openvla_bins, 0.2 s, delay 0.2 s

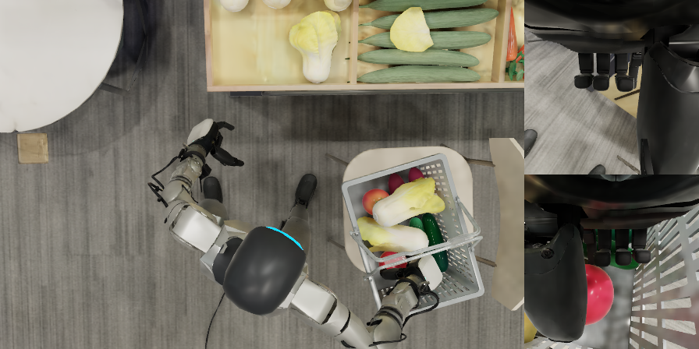R 377 251 1496, -40 -31 86, 89 -38 27, 70, tips -60 64 185, -65 149 191, -53 90 120, -71 98 115, -89 105 108. L -83 -88 1577, 80 3 60, 25 89 -38, 107, tips -27 -42 191, -29 -165 198, -30 -90 129, -51 -94 125, -70 -101 123. Camera 1731, -2 7 -100

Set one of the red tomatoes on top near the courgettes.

128 128 128 128 128 128 57 128 128 128 128 128 128 128 128 128 128 128 128 128 128 128 128 128 128 128 128 128 255 128 128 128 128 128 128 128 128 128 128 128 128 128 128 128
